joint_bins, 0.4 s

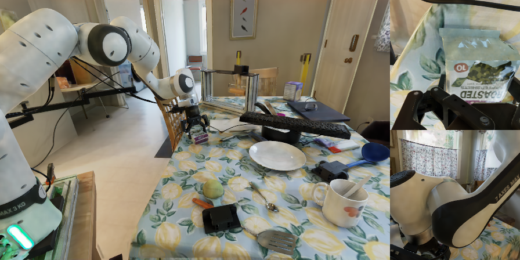R joints 24 53 6 -77 -28 119 132, 637 274 18, 2 -35 -94, 100 8 -1, 88. Camera 289 -526 482, 35 83 -43, 91 -41 -6

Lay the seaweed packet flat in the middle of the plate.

128 128 128 128 129 128 128 220
